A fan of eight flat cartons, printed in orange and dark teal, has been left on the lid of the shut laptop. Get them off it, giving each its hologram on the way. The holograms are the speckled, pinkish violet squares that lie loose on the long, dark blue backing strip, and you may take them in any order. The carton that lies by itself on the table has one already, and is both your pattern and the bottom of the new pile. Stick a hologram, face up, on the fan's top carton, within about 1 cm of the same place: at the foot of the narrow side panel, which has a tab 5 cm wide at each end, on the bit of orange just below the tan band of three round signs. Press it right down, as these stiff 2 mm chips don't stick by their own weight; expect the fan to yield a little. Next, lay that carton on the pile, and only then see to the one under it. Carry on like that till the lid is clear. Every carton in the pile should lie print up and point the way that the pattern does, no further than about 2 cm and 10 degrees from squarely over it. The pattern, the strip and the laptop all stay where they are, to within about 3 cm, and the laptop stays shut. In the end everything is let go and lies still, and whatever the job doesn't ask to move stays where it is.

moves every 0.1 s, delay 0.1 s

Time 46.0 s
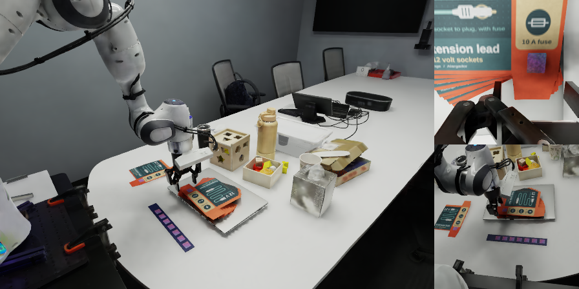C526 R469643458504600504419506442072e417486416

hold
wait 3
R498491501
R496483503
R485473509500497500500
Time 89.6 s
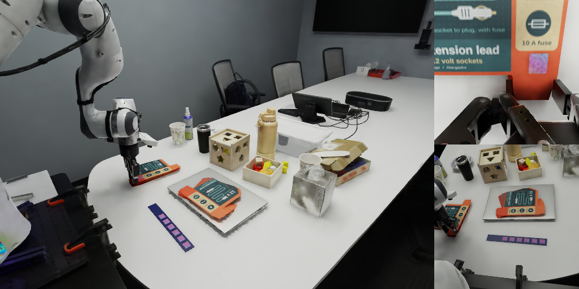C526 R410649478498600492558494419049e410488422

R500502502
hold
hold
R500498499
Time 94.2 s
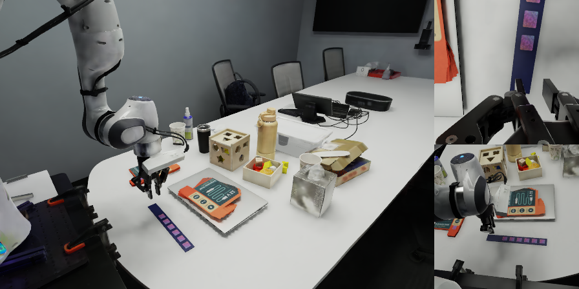C526 R445636433499600500427499432028e417470401

R515540484500507500500
R510536496500503500500
R508531504
R508524507
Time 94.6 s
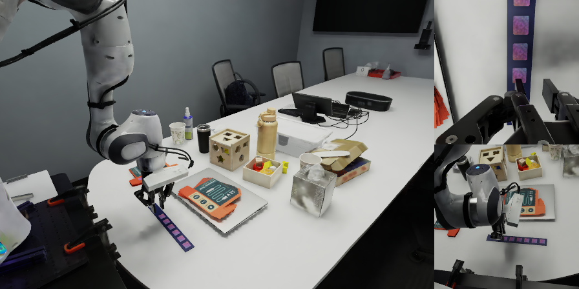C526 R448643425499600500422499438028e423476401

R508520506
R507516506
R507514505
R507514505
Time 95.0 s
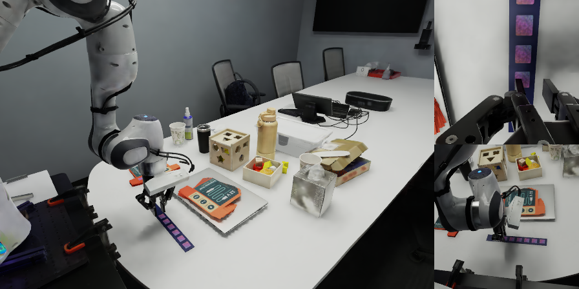C526 R448647425499600500422499437028e425479402

R506514505
R506514505
R506514504
R506514504
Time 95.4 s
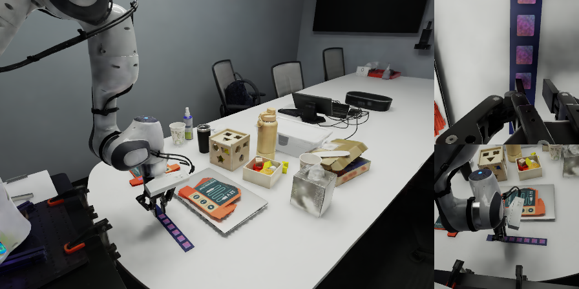C526 R449648426499600500422499437028e425480403

R506514504
R506514504
R506514504
R506513504
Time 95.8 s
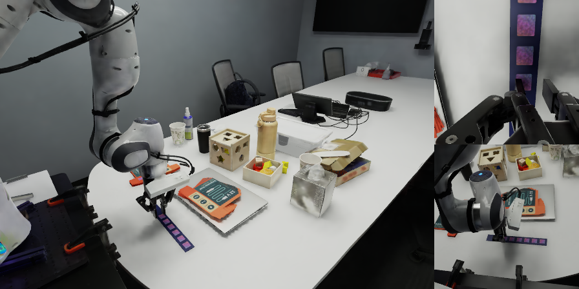C526 R448649426499600500422499437028e426481403

R506511504
R506510504
R506510504
R505509504
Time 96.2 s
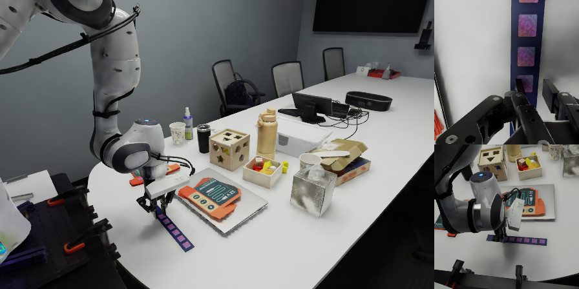C526 R449650426499600500422499437028e426482404

R503507503
R501504502
hold
hold
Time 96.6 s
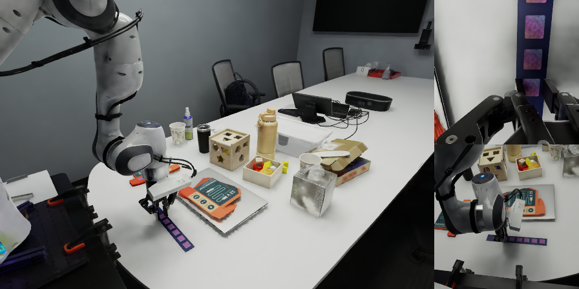C526 R450652427499600500422499438028e427484404

hold
hold
R499500500500500500472
R499501500500500500472
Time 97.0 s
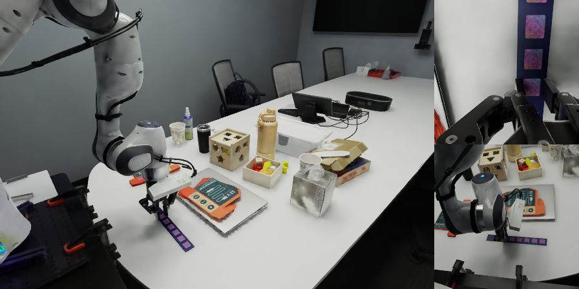C526 R450652427499600500422500438026e427484404

R499501500500500500475
R498501499500500500482
R498499499500500500482
R498497499500500500482
R499489500
R500481501
R507467508500499500490
R514454514500498499490
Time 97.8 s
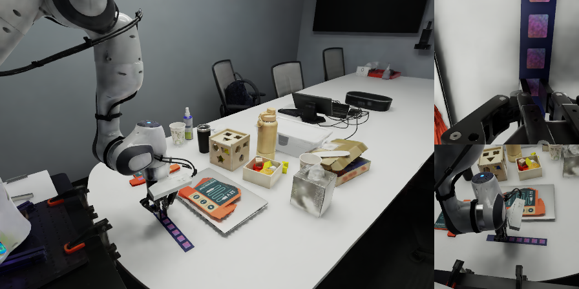C526 R451651427500600501422500438018e427483404

R527446528500496499490
R537443540501495498490
R544455547501494498490
R547468549501494499490
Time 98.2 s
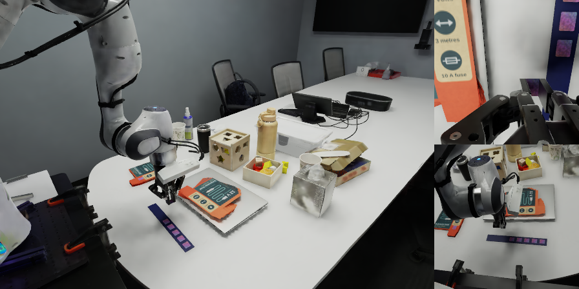C526 R459640437503600503424504435018e424477402

R539487539500495500490
R531500529500496501490
R520509517499497502490
R513514510499497502490
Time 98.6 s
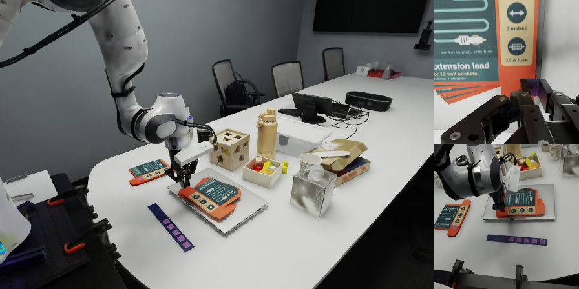C526 R471635449506600504426507433018e423477402

R507512505499497503490
R505508503499497502490
R503504501500498502490
R503501501500498502490
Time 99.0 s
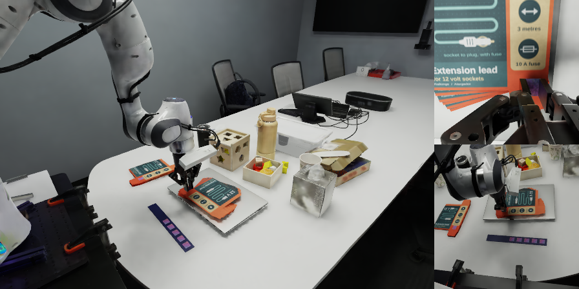C526 R472640451506600504426507433018e426481404

R503499500
R503499501
R502499500
R502499500
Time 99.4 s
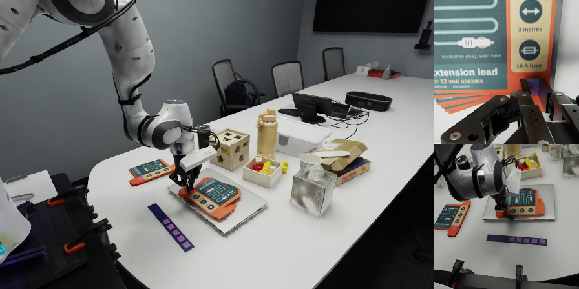C526 R473641451506600503426506433018e426483404

R502499500
R503499501
R503499501
R503499501
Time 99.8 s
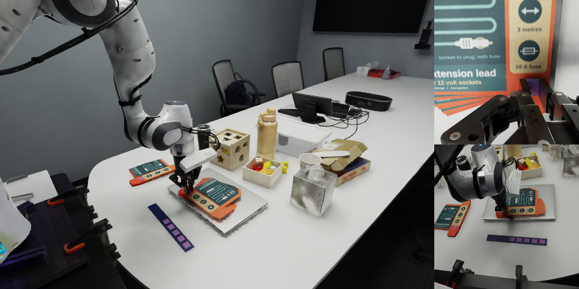C526 R472642451505600503426506433018e427484405

R503498501
R503497501
R503496501
R503496501
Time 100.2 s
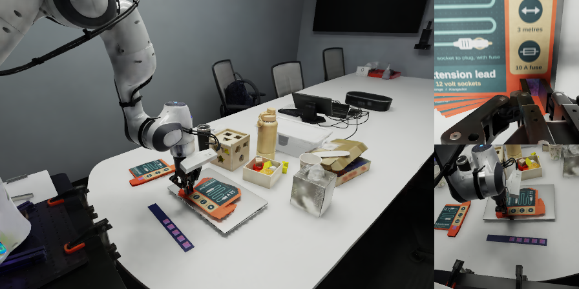C526 R472643451505600503426506433018e427484405

R502496501
R501497500
R499497499
R498498499
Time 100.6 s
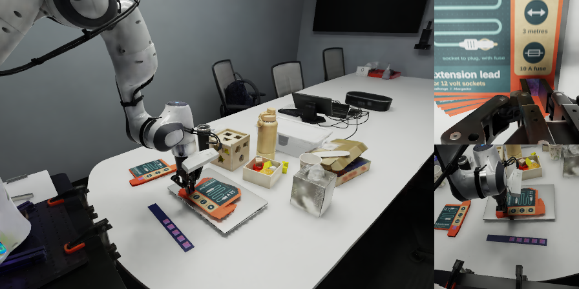C526 R474643451505600504427506432018e428484404

R498498499
R498498499
R499498499
R499497499
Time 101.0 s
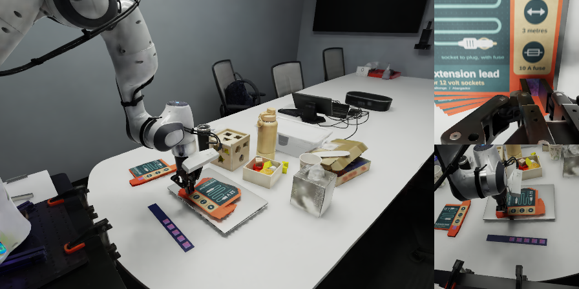C526 R473643451504600504427506432018e428484404

R500497499
R500498500
R499498500
hold
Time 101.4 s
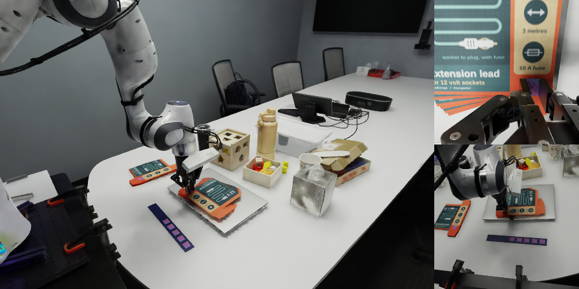C526 R473642451504600504427506432018e428484404

hold
hold
hold
hold
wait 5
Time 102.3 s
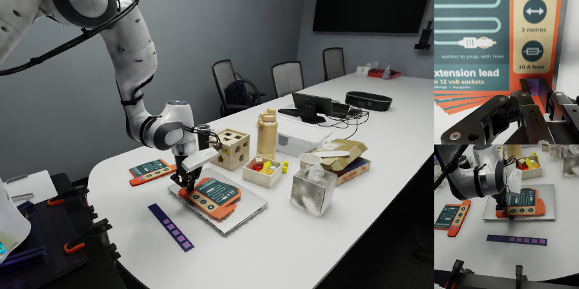C526 R473642451504600504427505432018e428484404

hold
hold
R501501499500500500514
R502502499500500500510
R502501499500500500510
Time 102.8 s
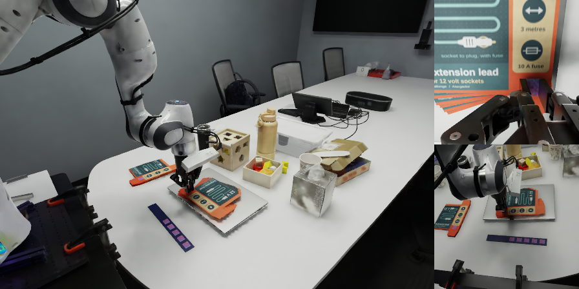C526 R473642451504600504427505432022e428484404

hold
R502498500
R502495500
R503491499
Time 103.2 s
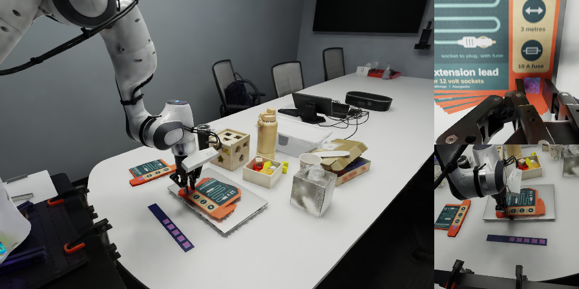C526 R473642451504600504427505432028e427483404

R503489499499500499500
R502489498
R502490498
R502493498498500499476
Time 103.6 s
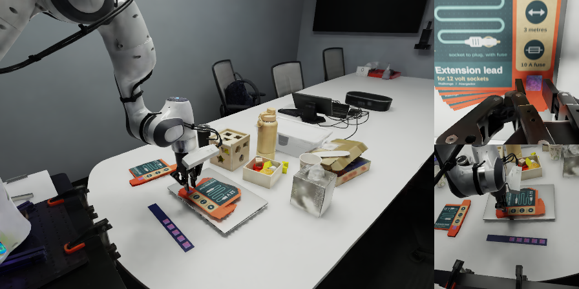C526 R474639452505600504427506432028e427482403

R502496498498500499476
R501500498498500499480
R501502498499500500490
R501505498
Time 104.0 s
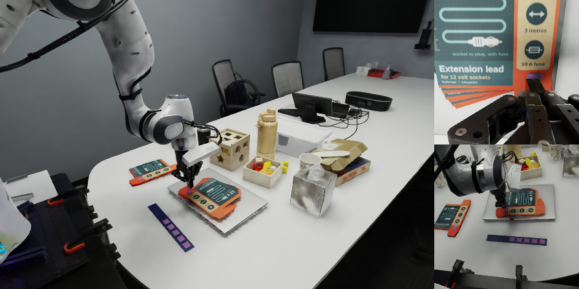C526 R474638452505600503428506431004e425480403

R501507498
R502509498
R502511499
R503513499
R503515500
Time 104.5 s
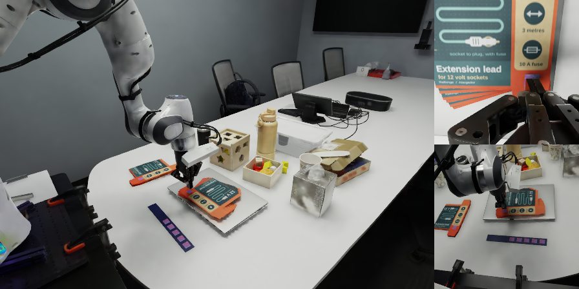C526 R473638451505600503428505431004e425481403

R504516501
R505517502
R507517503
R508517505
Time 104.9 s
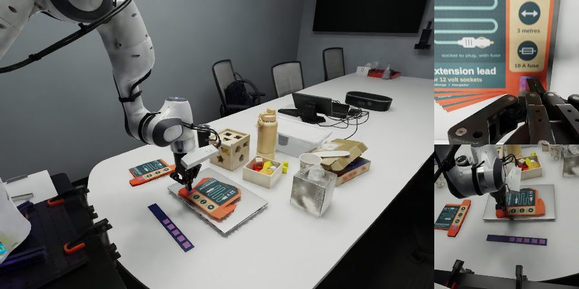C526 R472640450504600502428504431004e426482404

R508517504
R507516504
R506515503
R506515504
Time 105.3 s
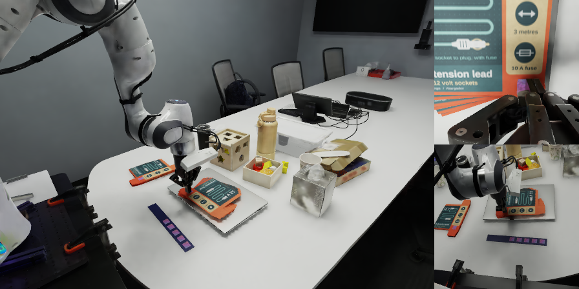C526 R472642449503600501427503431004e426483404

R506513505
R507512505501501497497
R507510506501501497514
R508510506502501497500
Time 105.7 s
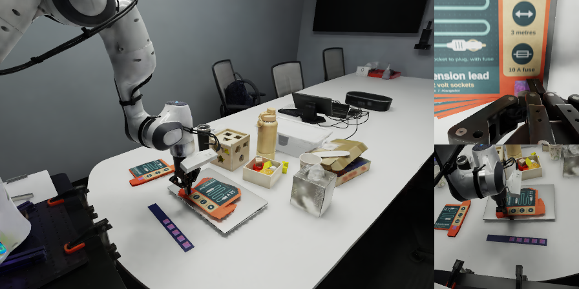C526 R472643449503600501428503431004e427483404

R507509507502501498500
R508509506502501498490
R507509505501501498487
R505508504501501499490
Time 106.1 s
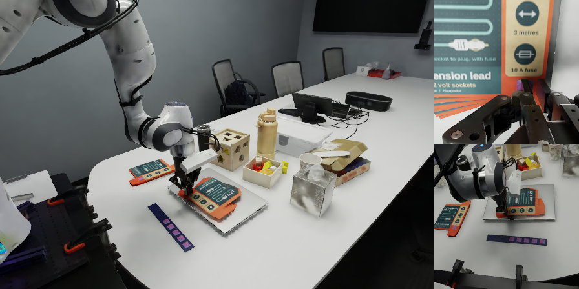C526 R472643450504600502428504431009e427484405

R503507502
R502506501
R502506501
R502498501
R501490501
R501484501
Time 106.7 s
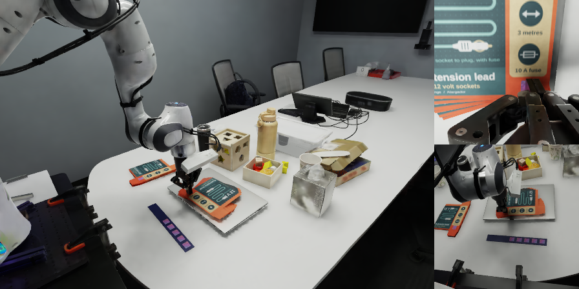C526 R473644450505600502427505432004e427484405

R501478500
R496480506502500500540
R489484510503500501540
R483494513503500502540
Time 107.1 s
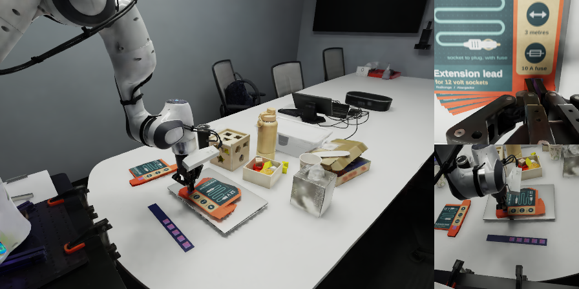C526 R474641452506600503427507432012e426483405

R480501514504500503540
R483506510503500502540
R487509507503500502535
R491510504502501502526
